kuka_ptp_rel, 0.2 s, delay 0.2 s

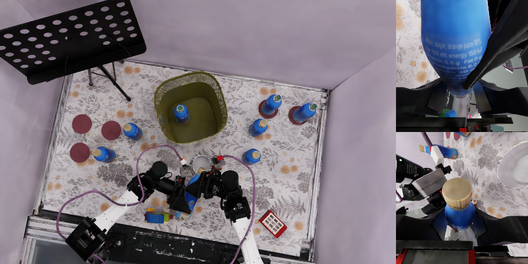R joints 23 86 59 -17 -44 40, 279 -41 189, 22 83 -51, 17 -54 -82, 52. L joints -35 99 57 7 67 -36, 206 -38 166, -26 -94 -24, -40 -12 91, 52. Camera 300 -60 1547, 14 2 -99, 16 -99 0

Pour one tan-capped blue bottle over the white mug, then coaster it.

R: PTP_REL {A1 5.45, A2 -6.31, A3 -5.63, A4 6.26, A5 10.58, A6 -7.51}
R: GRIP(12.6)
L: PTP_REL {A1 -0.59, A2 -0.48, A3 -3.29, A4 7.74, A5 -1.84, A6 9.29}
L: GRIP(12.2)
